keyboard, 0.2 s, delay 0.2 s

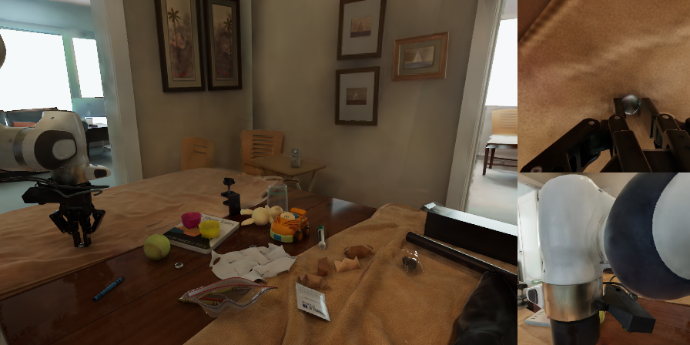R -479 399 757, 0 100 0, -100 0 -3, 23. Camera 415, 0 26 96, 100 1 0

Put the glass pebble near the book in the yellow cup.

> x23
